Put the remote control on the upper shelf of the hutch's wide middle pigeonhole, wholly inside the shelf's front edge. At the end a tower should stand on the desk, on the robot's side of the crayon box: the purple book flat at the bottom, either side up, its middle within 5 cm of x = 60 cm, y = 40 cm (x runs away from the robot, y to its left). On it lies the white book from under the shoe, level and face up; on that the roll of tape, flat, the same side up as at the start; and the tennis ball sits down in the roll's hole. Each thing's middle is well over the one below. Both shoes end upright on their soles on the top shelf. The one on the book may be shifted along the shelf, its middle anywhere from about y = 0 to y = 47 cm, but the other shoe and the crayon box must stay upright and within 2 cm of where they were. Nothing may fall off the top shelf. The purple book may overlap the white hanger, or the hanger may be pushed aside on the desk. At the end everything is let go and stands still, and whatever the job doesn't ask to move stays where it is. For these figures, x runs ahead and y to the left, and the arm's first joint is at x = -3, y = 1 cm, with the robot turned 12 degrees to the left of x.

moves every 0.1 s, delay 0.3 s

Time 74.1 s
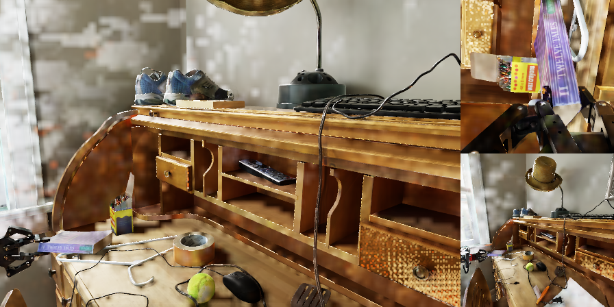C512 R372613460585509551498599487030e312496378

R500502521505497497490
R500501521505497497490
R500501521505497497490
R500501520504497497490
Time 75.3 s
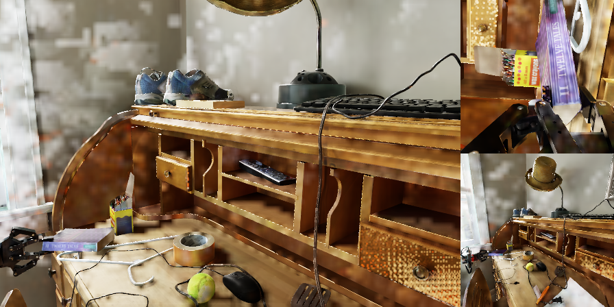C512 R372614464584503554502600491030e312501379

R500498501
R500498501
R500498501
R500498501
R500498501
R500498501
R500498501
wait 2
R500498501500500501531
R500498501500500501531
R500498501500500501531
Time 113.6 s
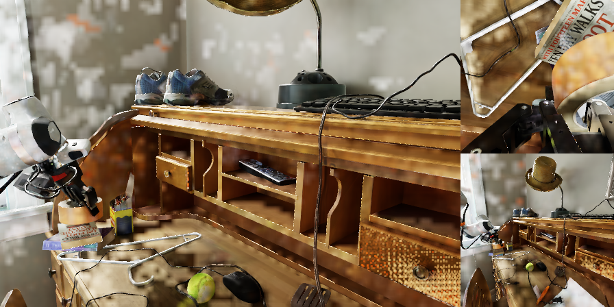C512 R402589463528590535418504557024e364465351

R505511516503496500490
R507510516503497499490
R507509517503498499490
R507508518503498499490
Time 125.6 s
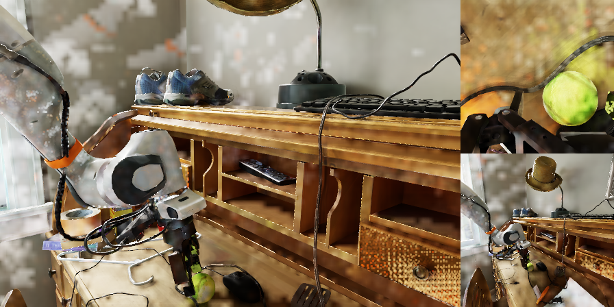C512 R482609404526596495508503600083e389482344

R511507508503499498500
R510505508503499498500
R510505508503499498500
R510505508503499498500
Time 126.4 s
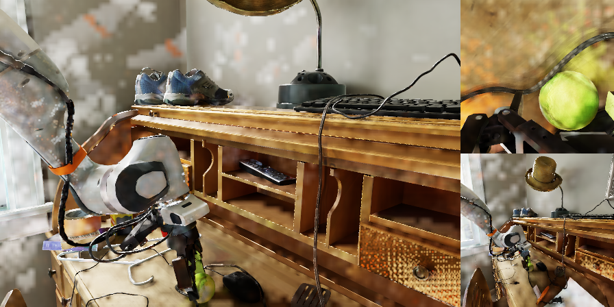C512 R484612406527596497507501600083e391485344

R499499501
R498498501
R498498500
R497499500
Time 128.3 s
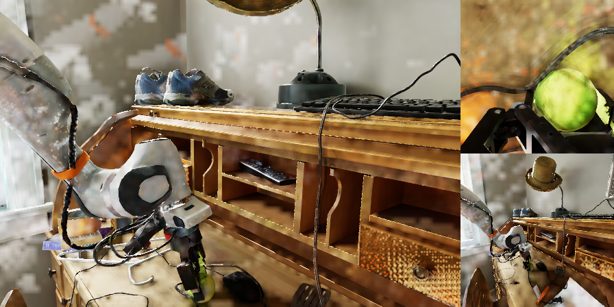C512 R486613407528596498507500600061e392487345

hold
R499477503
R497456506500500501490
R483443517500499503490
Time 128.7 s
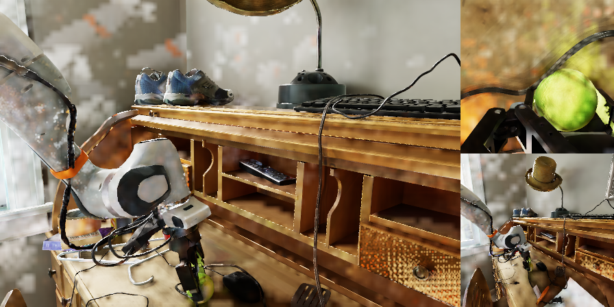C512 R485613406528596498507500600061e391486344

R468439526500497506490
R455442533500496508490
R450448535500496509490
R447455535499496509490
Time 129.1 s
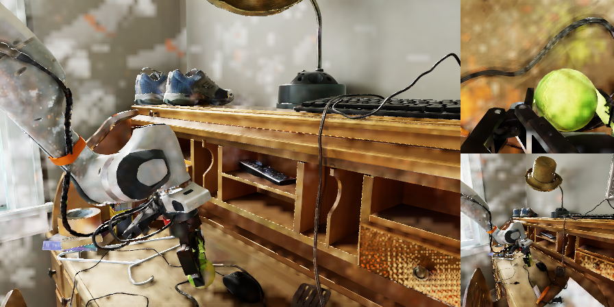C512 R485603409529596499506500600061e389482343

R447459535499495509490
R450467532499495508490
R454474529500494507490
R458479526500495506490
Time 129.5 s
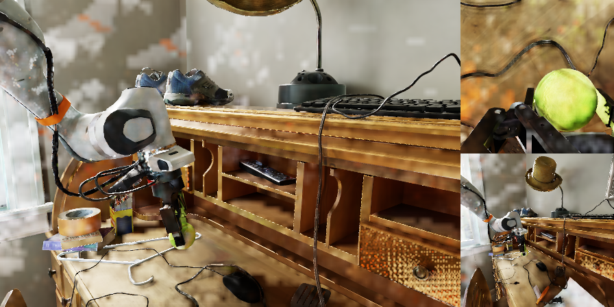C512 R472587421523597500501500600061e382473342

R459484524499494505490
R458486524499494505490
R457487524499494505490
R455488525499493505490
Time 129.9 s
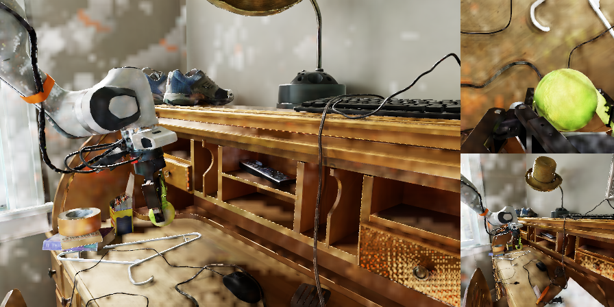C512 R459578430519598502494499600061e377468343

R455489525499493504490
R455490525500493504490
R468493516500495504490
R468493516499495504490e488496506
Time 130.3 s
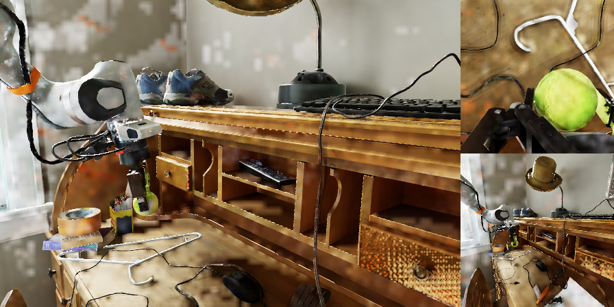C512 R447574438517598502487500599061e373466344

R467493516499495504490e488497507
R462492521499494504490
R470493516499495503490
R469492517499495503490
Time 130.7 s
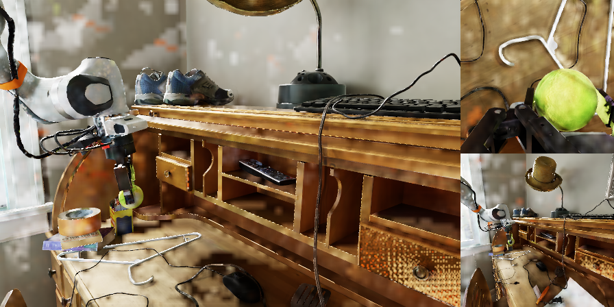C512 R437573444516599504481499598061e370465345

R468492518499495503490
R462492521499494504490
R470493517499495504490
R468494519499494504490
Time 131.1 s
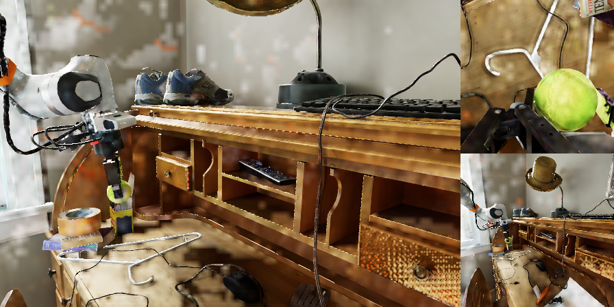C512 R427571451515599505474499596061e366464347

R467496521499492504490
R462497525498491504490
R458501527498488504490
R457505530498486504490
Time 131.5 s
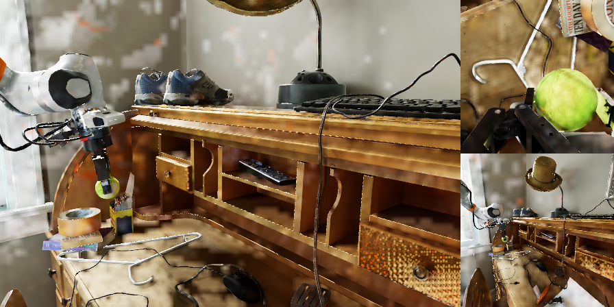C512 R417570456514599505467499594061e364463348

R460508530498485504490
R463514531497484504490
R466518531497484504490
R470520531497485504490
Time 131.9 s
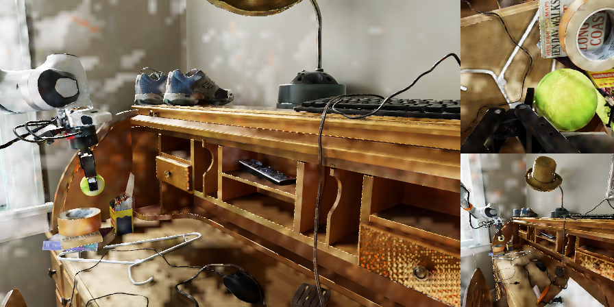C512 R404570462512599506455500589061e361464350

R482516525498489503490
R491519520498493503490
R499520516498496502490
R501521514499498502490
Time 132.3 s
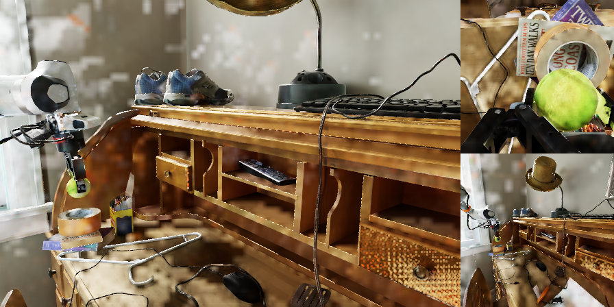C512 R392574467508599506441500581061e361466353

R501521514
R500518515500499501490
R501515516
R501513517
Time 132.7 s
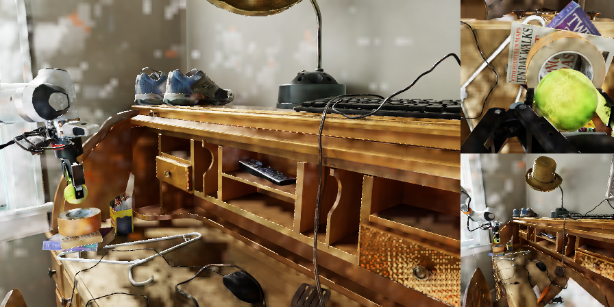C512 R389579468507600504437501578061e361469356

R502513517501499501490
R502513517
R503513517
R503510517
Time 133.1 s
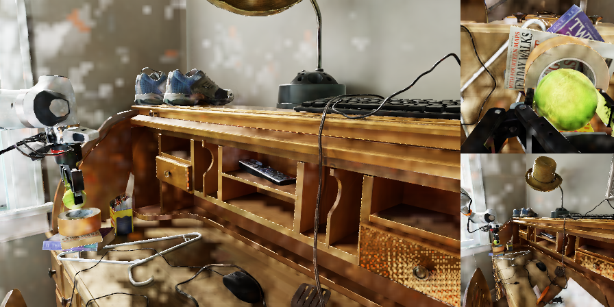C512 R388583468507600503436502577061e362470357

R504508516
R504505516
R504504516
R504503516
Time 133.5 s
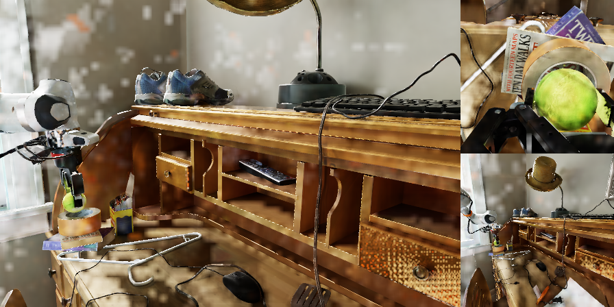C512 R388585469506600503436502577061e362472358

R504504515
R504504514
R504503511
R504500507
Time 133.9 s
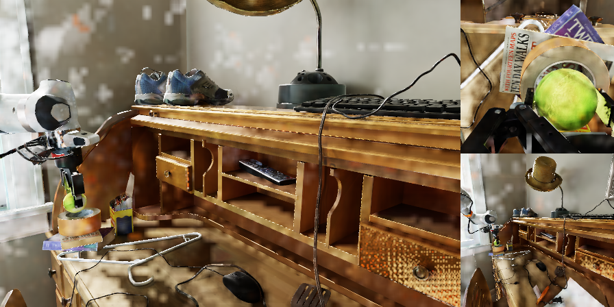C512 R388585470506600503436502577061e363473359

R503498503
R501497500
R500497498
R499498497
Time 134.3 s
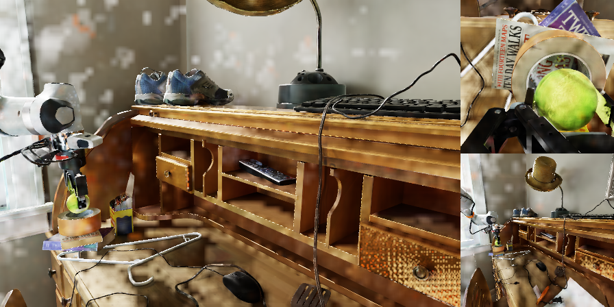C512 R389587473505600504436500577061e364475361

R499499496
R500499496
R500499496
R500499496
R499499496
R499498496
R499498496
R499504496
R498509496
R498512496
R499511497
R499511499
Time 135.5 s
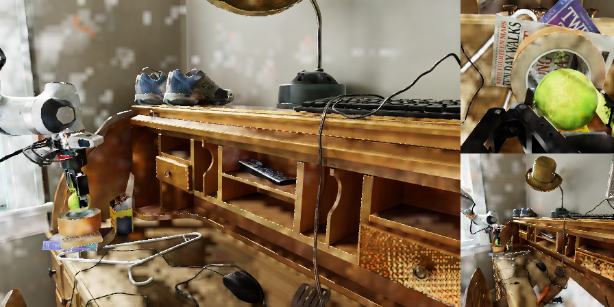C512 R389587473506600504436500577061e364475361

R500512501
R500514503
R499515504
R499516505
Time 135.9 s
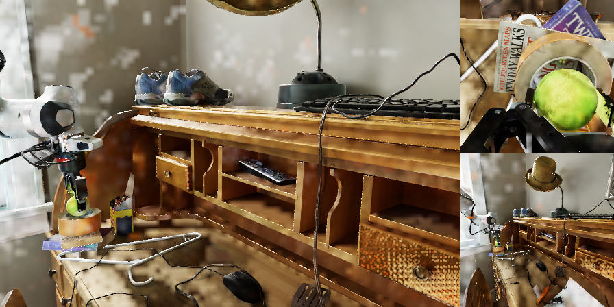C512 R389589471506600503436502577061e364476361

R499513507503500500490
R500511507503500500490
R500508507503500500490
R500507507503500500490
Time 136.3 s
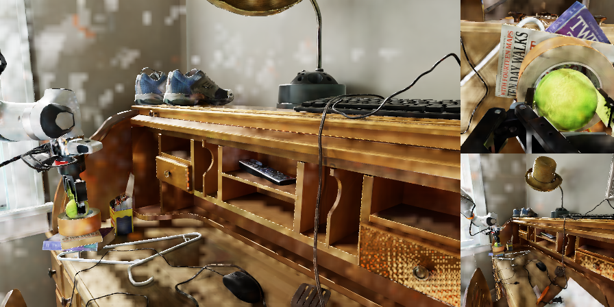C512 R389591470506600501435503576061e364476361

R500506507503500500490
R500506507503500500490
R500506506
R500505504
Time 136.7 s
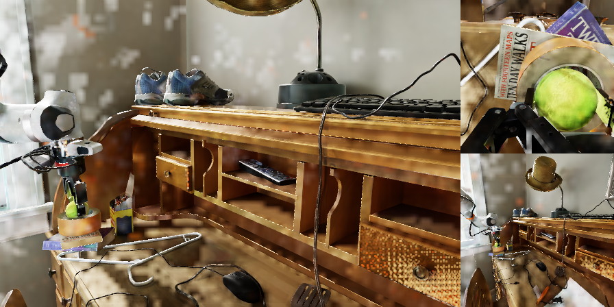C512 R389592470506600502435502576061e364477362

R500503502
hold
hold
R501500500500501500517
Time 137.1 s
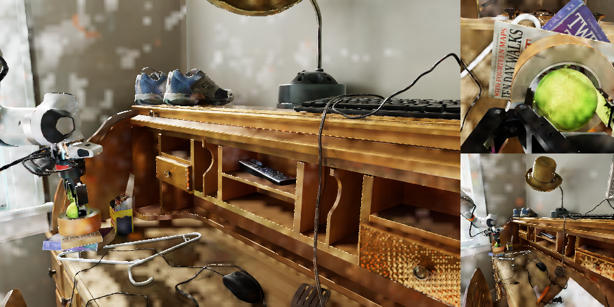C512 R388593472506600504435501576061e364477362

R501500500500501500517
R500500500500501500517
R500500500500501500512
hold
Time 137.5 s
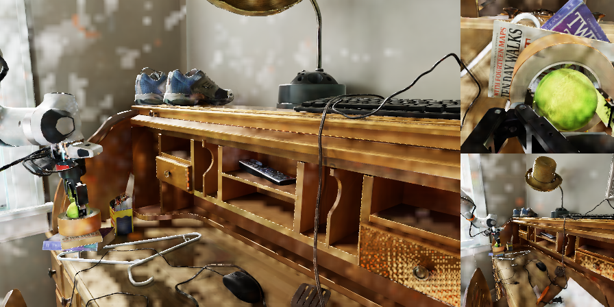C512 R388593472506600504435501576061e364477362

hold
hold
hold
hold
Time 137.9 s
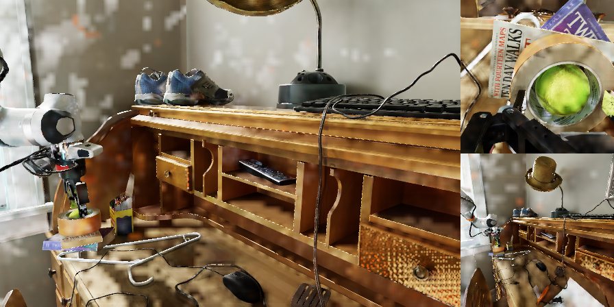C512 R389594472506600504435501576078e364477362

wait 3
R500489500
R500478500
R500462500
R499448498
R494436492
